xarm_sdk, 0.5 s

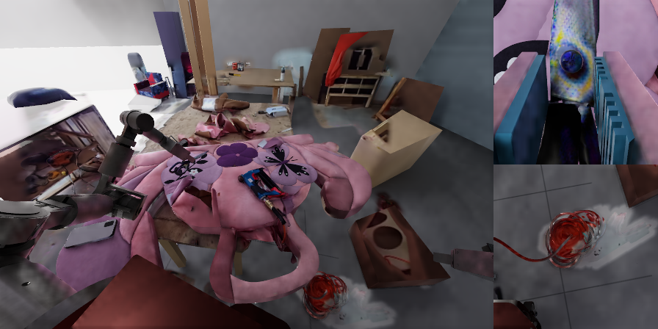R 406 -411 247, 50 0 -87, 0 -100 0, 74. L 509 512 230, 50 -17 -85, -31 -95 1, 18. Base. Head 23 41. Camera 51 30 723, 69 30 -66, 39 -92 0
right.set_servo_cartesian([406.5, -410.6, 246.6, 179.8, -30.1, 0.2])
right.set_gripper_position(850)
left.set_servo_cartesian([509.5, 511.9, 229.7, 179.4, -31.6, -17.7])
left.set_gripper_position(206)
base.move(0.0, 0.0, 0.0)
head.move(22.8, 41.2)

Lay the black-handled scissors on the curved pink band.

right.set_servo_cartesian([406.5, -410.5, 246.4, 179.9, -30.2, 0.2])
left.set_servo_cartesian([509.5, 512.0, 229.9, 179.3, -31.7, -17.7])
left.set_gripper_position(0)
base.move(-8.0, -3.7, 2.7)
